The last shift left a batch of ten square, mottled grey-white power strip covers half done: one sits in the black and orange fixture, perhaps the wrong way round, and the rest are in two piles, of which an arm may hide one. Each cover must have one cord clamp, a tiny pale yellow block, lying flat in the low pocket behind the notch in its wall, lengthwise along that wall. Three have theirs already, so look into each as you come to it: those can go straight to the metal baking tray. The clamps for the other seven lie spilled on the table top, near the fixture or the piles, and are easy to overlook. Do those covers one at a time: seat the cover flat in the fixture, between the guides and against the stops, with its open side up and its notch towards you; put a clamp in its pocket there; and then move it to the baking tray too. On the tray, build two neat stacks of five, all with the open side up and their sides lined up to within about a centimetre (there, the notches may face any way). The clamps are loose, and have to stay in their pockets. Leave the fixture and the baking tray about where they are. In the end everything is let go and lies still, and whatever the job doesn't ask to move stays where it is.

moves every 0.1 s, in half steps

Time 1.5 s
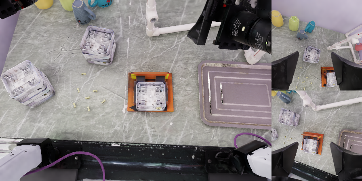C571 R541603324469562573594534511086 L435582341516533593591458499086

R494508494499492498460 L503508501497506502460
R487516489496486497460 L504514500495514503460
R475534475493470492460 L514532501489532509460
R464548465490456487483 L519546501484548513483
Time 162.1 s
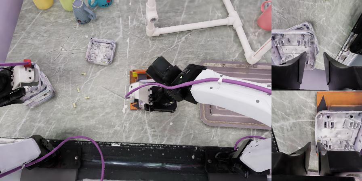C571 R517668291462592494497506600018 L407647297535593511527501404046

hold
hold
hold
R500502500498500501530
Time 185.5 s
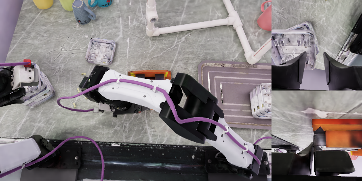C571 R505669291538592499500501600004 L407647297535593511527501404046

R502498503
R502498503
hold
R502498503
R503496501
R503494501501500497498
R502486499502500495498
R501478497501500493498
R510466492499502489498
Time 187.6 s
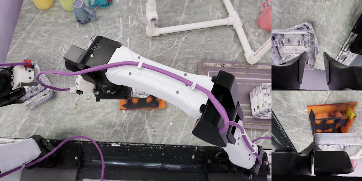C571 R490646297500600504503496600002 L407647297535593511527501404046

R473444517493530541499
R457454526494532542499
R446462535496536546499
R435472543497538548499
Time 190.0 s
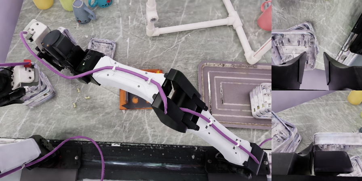C571 R421646333421538547550497586002 L407647297535593511527501404046

R511518515488512502499
R512520514489510501499
R512522514489510501499
R511524512489510501499
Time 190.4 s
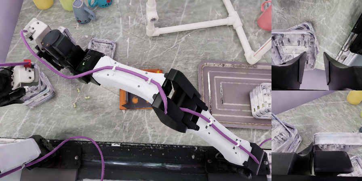C571 R421645334421538548552499585002 L407647297535593511527501404046

R511524512491508500499
R512522509494506497499
R509518504
R508514502
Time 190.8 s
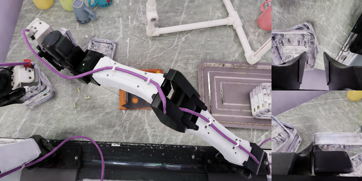C571 R421647334422538549554502584002 L407647297535593511527501404046

R507512501
R505510502
R505512502
R504510500
R503510498
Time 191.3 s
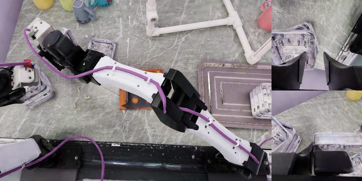C571 R421647334422539550554502584002 L407647297535593511527501404046

R503508498
R501504497
R501504497
hold
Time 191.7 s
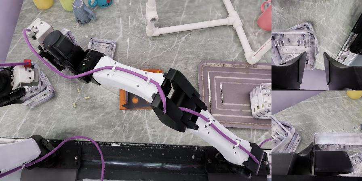C571 R422648334423540549555502584002 L407647297535593511527501404046

hold
hold
R499502498505498504499
R499504498507498508499
R497502502511498516499
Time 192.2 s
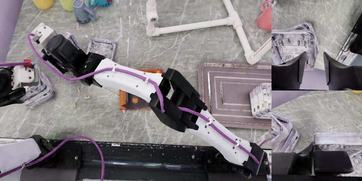C571 R423655333424543549554501584002 L407647297535593511527501404046

R490476506519498530499
R481452511528498546499
R483458507533498550499
R483462507535498554499
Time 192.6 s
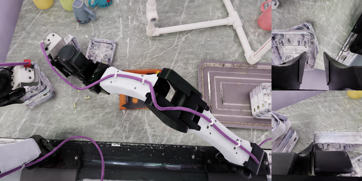C571 R423657334419527552554501584002 L407647297535593511527501404046

R486464508536500556499
R488468507536500556499
R490472506536500556499
R495474503533500550499
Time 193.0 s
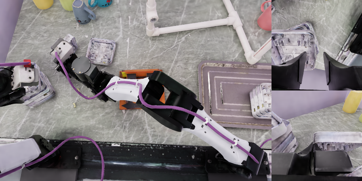C571 R421656335416500554554501584002 L407647297535593511527501404046

R500476500530500545499
R501478497522500536499
R502478499518500529499
R500476500512500518499
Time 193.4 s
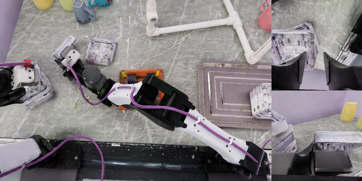C571 R422657335417482553554501584002 L407647297535593511527501404046

R497474502508500514499
R494474501505500509499
R494474501505500509499
R495476503504500507499
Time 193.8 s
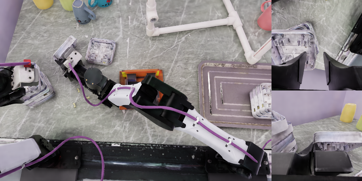C571 R422657335418480553554501584002 L407647297535593511527501404046

R495476503504500507499
R497476502504498507499
R496476500503498505499
R497482499
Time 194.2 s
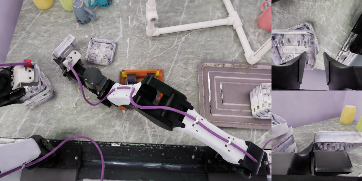C571 R421655335418478553554501584002 L407647297535593511527501404046

R498488497
R499490498
R499492498
R499492498
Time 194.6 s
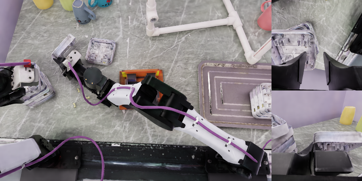C571 R421655335418477553554501584002 L407647297535593511527501404046

R499494498
R499494498
R500494500
R499494498
R499494498
R499494498
R499496498
R500494500
R499496498
R500496500
R500496500
R500496500
R500498500
R502502499498500497499
R502508499497502495499
R505512497496502493499
R509518495494500490499
R514522497493502488499
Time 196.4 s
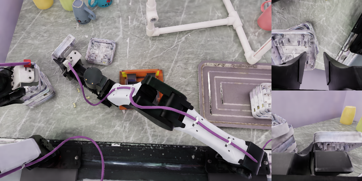C571 R421656335418478552553501585002 L407647297535593511527501404046

R517522493493502488499
R516514491493502488499
R518514492491502489499
R519518494491502489499
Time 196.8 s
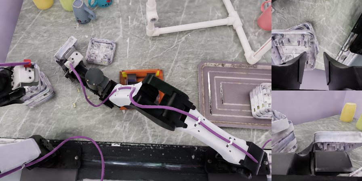C571 R423657334417481553553501585002 L407647297535593511527501404046

R519520494492502490499
R515520494494502490499
R513522495494502490499
R511522496493502492499
